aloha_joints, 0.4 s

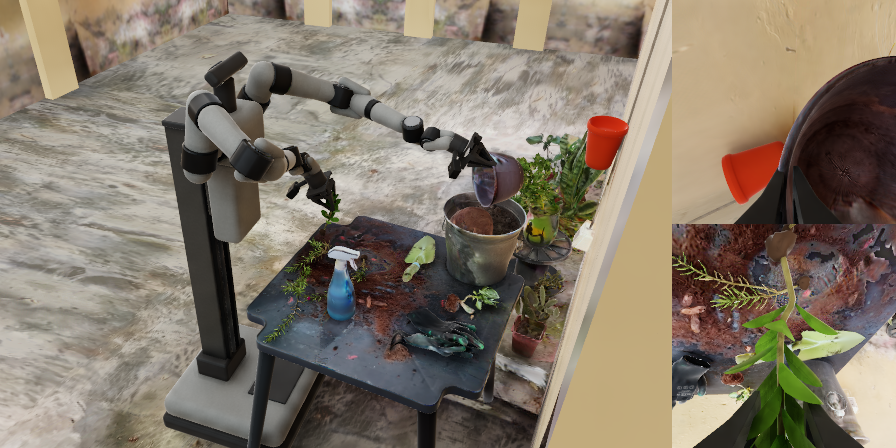R joints -82 32 -101 -135 -54 14 -62, 273 73 253, 41 18 -89, -14 98 13, 25. L joints -58 36 -48 -79 -38 21 -25, 719 188 415, 93 -3 -37, -34 30 -89, 5. Camera 807 -1468 1299, -26 78 -56, 95 32 0
[-1.018, 0.630, -0.841, -1.382, -0.669, 0.365, -0.439, 0.06, -1.432, 0.558, -1.764, -2.349, -0.942, 0.248, -1.086, 0.28]

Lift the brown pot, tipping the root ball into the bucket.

[-1.042, 0.989, -0.824, -1.733, -0.204, 0.421, -0.644, 0.00, -1.432, 0.558, -1.764, -2.349, -0.942, 0.248, -1.086, 0.26]
